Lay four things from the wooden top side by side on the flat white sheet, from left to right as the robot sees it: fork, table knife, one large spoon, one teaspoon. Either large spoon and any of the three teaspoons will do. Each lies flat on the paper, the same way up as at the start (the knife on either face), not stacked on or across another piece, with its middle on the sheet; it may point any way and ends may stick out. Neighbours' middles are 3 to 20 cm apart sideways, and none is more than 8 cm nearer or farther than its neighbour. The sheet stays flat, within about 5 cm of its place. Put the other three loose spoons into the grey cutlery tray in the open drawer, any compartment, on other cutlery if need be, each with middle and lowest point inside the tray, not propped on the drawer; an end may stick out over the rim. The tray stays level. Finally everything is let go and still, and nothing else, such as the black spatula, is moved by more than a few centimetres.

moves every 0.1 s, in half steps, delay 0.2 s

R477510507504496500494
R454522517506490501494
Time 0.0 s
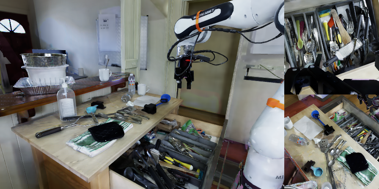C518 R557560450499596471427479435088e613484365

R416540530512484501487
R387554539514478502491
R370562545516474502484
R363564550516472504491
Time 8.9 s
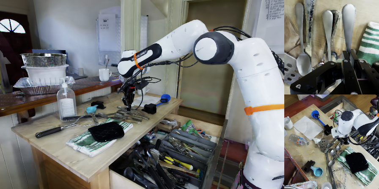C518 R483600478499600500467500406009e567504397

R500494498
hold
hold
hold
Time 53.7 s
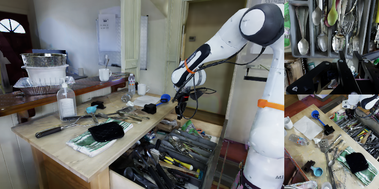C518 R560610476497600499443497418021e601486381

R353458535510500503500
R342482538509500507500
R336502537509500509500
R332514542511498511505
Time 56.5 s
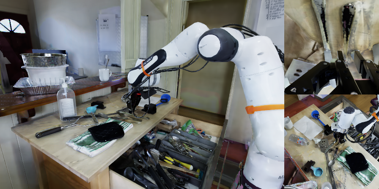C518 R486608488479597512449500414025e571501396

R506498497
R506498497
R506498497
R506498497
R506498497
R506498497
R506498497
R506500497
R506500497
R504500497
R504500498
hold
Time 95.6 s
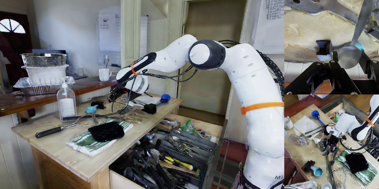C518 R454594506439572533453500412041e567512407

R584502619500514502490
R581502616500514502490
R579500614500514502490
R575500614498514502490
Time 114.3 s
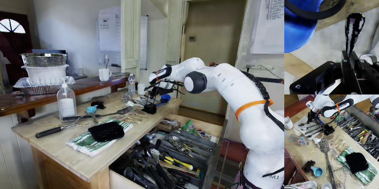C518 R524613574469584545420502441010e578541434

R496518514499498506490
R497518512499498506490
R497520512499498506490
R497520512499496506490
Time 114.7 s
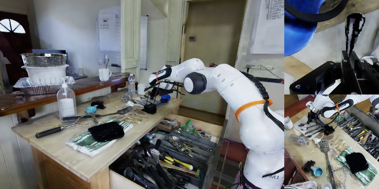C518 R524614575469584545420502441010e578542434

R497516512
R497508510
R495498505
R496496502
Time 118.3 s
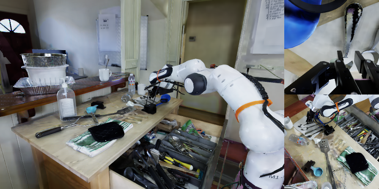C518 R523610576466583545420500440031e579542434

R538404404478490483535
R538408398478488481526
R535424406480490483527
R530438415482492484518
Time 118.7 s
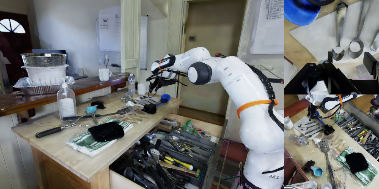C518 R527593566469588537423500436066e581527428

R524460434486494486513
R518476452489494489500
R510492469493496493500
R506502483495496493500
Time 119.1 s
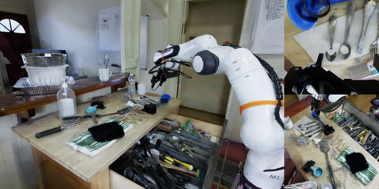C518 R531584557473591530425499434086e582517423

R503506490497496494500
R501506494498496496500
R498502496498496496500
R498500496
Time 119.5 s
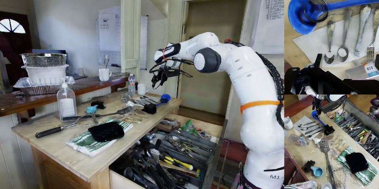C518 R532583555474592528425499434088e583515421

R497498496
R496498498
R498498500
R498498502
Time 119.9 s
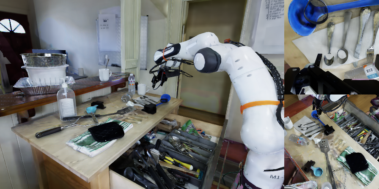C518 R532584554475593528426500433088e583515421

R498498504
R498498504
R498498504
R500500504
R500500504
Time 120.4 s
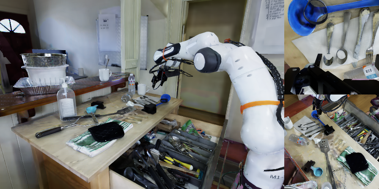C518 R532583554475593527426500433088e583515421

R500502504
R500502504
R500502504
R500502504
R500502504
R500504504
R500504504
R500504504
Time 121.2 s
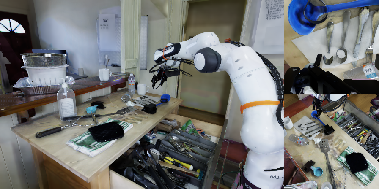C518 R532583554475593527426500433088e583515421

hold
hold
hold
hold
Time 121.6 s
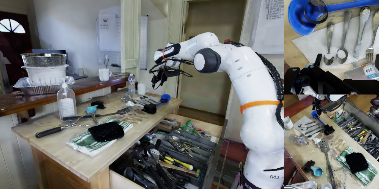C518 R532584554475593527426500433088e583515421

hold
hold
hold
hold
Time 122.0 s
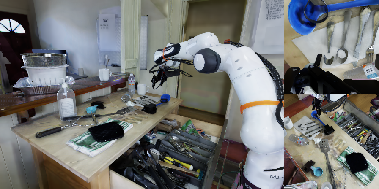C518 R532583554475593528426500433088e583516421

hold
hold
hold
hold
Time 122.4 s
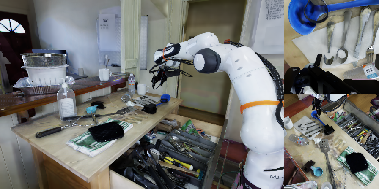C518 R532583554475593528426500433088e583516421

hold
hold
hold
hold
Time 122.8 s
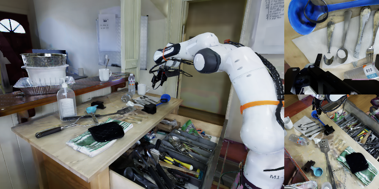C518 R532583554475593528426500433088e583516421

done
